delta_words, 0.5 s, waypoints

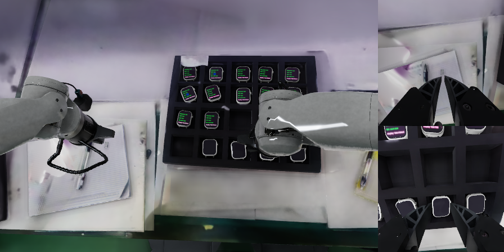R 83 823 149, 0 100 0, 99 0 -12, 37. L -342 787 185, 0 100 -1, 99 0 -12, 16. Camera 846, -13 96 26, 99 14 0

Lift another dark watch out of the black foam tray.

R up 30 near 1 tipaway 0 close 11 L right 0 tipaway 0 open 1
